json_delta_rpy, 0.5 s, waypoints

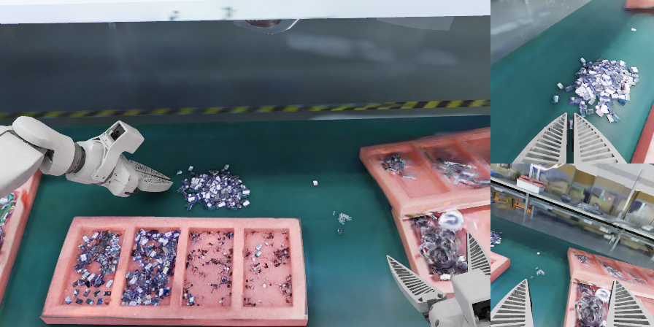R 360 -258 164, 93 0 -37, 12 -94 31, 119. L 631 222 27, 36 -53 -77, -82 -57 1, 7. Camera 10 46 796, 66 -1 -75, -3 -100 -1

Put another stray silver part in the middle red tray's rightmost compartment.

{"left": {"position": {"x": -46.8, "y": -63.9, "z": 45.6}, "rotation": {"roll": 0.0, "pitch": -0.7, "yaw": -3.7}, "grip": 0.00}}
